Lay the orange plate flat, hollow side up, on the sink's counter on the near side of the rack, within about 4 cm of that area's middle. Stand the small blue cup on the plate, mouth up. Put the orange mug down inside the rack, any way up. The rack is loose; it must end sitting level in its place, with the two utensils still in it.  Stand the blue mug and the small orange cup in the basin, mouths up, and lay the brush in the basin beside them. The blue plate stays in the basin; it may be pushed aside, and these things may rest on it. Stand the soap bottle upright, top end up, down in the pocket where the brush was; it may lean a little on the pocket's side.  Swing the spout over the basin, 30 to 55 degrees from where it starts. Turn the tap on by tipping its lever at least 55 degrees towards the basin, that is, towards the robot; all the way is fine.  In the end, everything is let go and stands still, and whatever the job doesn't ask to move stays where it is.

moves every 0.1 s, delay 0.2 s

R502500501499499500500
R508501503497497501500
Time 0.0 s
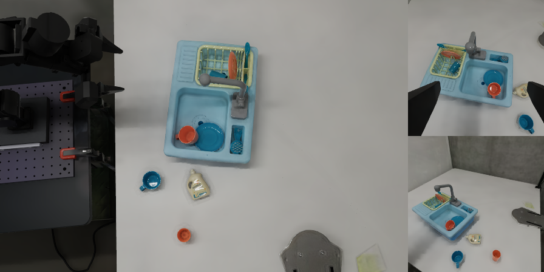C576 R447694336576564506508499400087

R517502505494495501500
R525504507491492501500
R533508510489489501500
R539512513486487502500
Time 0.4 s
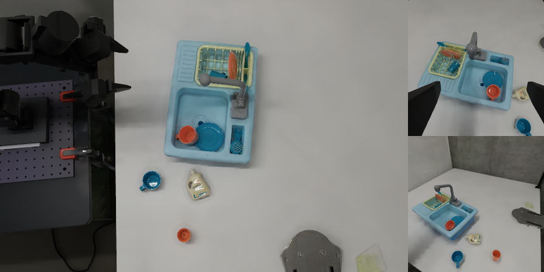C576 R453695338575566507515493401086

R545517517484485502500
R548523520483483502500
R550529522482482502500
R551535525481481502500
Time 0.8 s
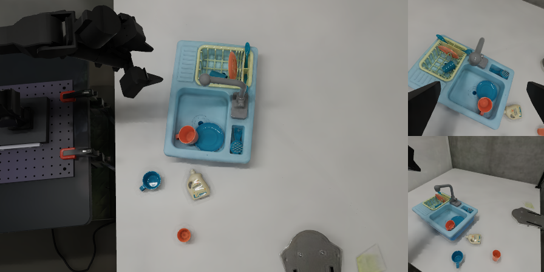C576 R471702344571570508536474410086

R550541526481480502500
R548546527481480502500
R544551528481480502500
R539554527482480502500
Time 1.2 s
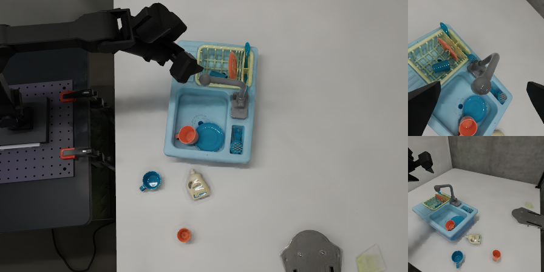C576 R491719354566574509559455433086

R533555527483481502500
R528554525485482501500
R522551521487484501500
R517544519489486501500
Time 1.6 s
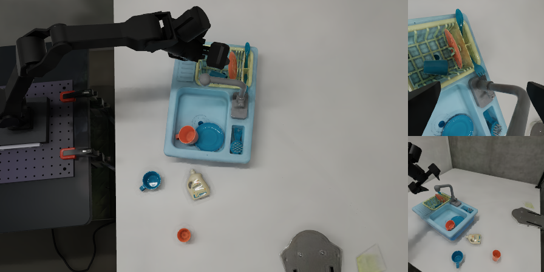C576 R504742365562578508575445464086

R512538515490489501500
R508528512493492501500
R505515506496495500500
R502505502
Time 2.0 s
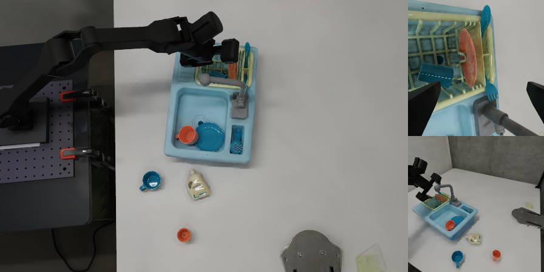C576 R509758372559581508581443485086

hold
hold
hold
hold
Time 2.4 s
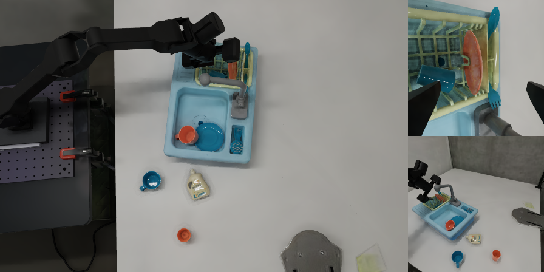C576 R509760372559581509581443487086

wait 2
R503505501500499498495
R506510502500498496495
R507513503500498497490
R507512502500498498490
R508510502500499499490
R509508501500500499490
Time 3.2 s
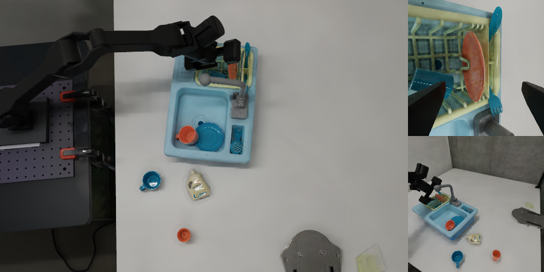C576 R511764373561578510579440489066

R507507500500500500490
R506506501500500500490
R505505501500500500490
R504503501500500500490
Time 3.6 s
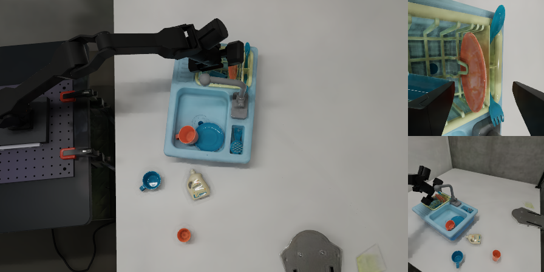C576 R514767373562578510579439489048

R502502500500500500490
R501500500500500500490
R500500499500500500490
R500500499500500500490
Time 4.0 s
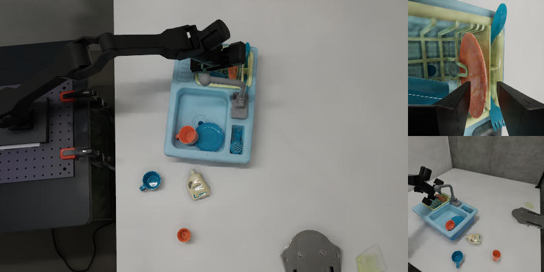C576 R515768373562578510579439489033

R500500500500500500490
R500499501500500499493
R500499500500500499491
R500500500500500500496
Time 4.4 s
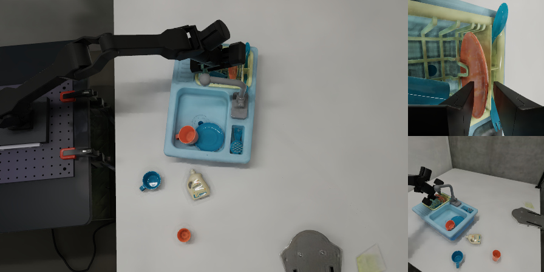C576 R515768373562578510579439489003

R500500500500501500495
hold
hold
hold
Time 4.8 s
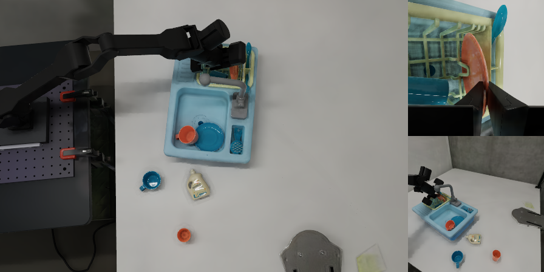C576 R515768373562578510578439489001

R498495500500500500505
R496491500
R495487500
R496485501
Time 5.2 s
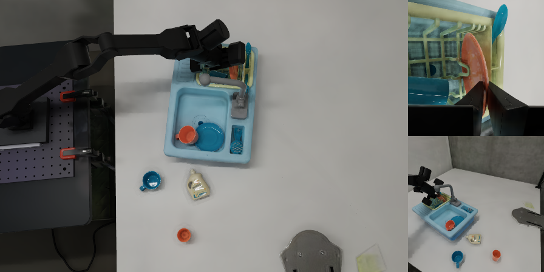C576 R514767373562578510579439489001

R496485501
R495486500
R495486501
R495487501
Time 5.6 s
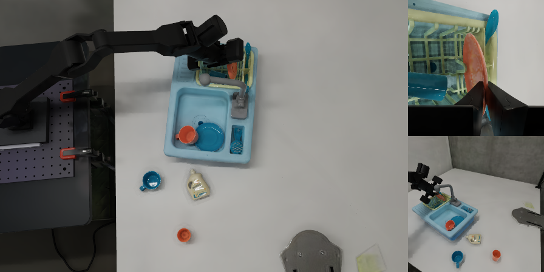C576 R513762373562578510578439489001

R494487500
R494486499501500498500
R492488498502500494500
R491489499503500491500
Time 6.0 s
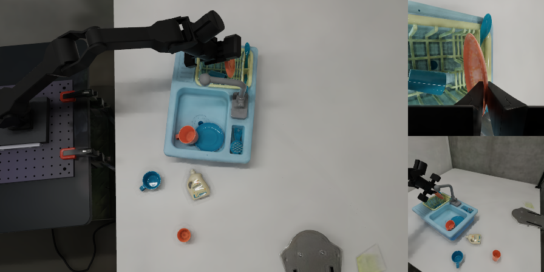C576 R510757373562578510578439489001

R491490498503500490500
R491489498503500490500
R491489497503500490500
R490490497502500491500
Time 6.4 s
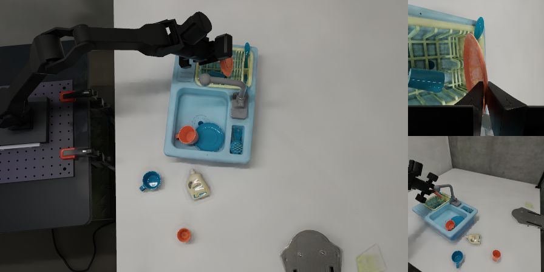C576 R507753372572569513570430487001

R490490498502500491500
R490489498503500490500
R490489498503500490500
R491490497503500490500
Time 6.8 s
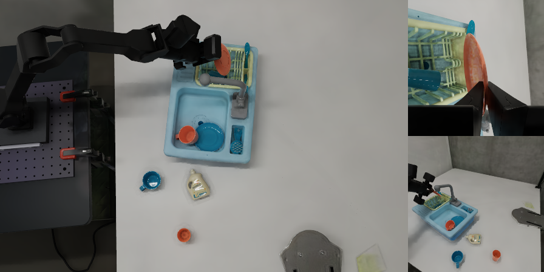C576 R503750371580559516560422484001

R491490498503500490500
R490490498503500491500
R489489498503500491500
R490490497503500490500
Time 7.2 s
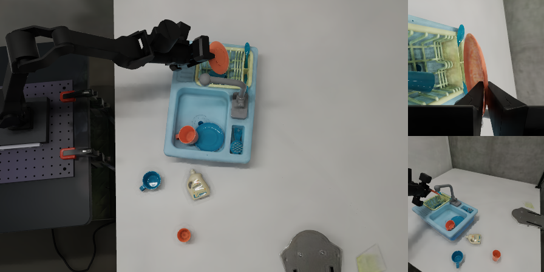C576 R499746370586547518550415481001

R490490497503501490500
R490489498503500490500
R494492498522507498500
R498496500542513507500
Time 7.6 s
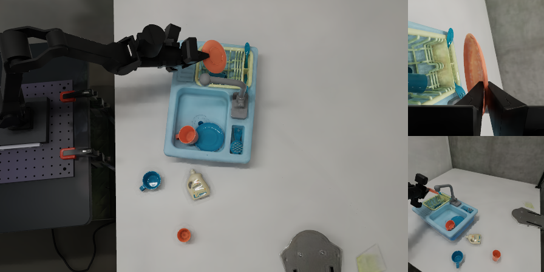C576 R495742369592535519538410477001

R500498501553517511500
R500498501552517510500
R501498500552516510500
R501498500552516510500
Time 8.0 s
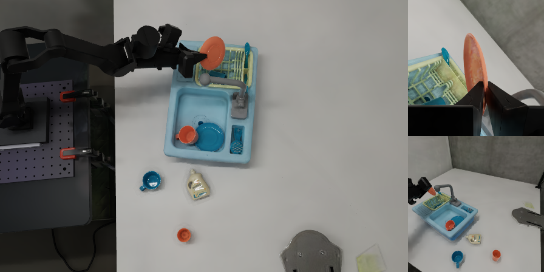C576 R494742368593533519534447422001

R500498501552516510500
R500499501552516510500
R500499501552516510500
R500499500551516511500
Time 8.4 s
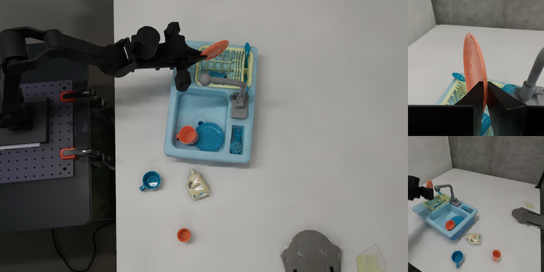C576 R494742368593533519514518403001

R500499500551516511500
R500499501552516511500
R501498500552517510500
R500498501552517510500
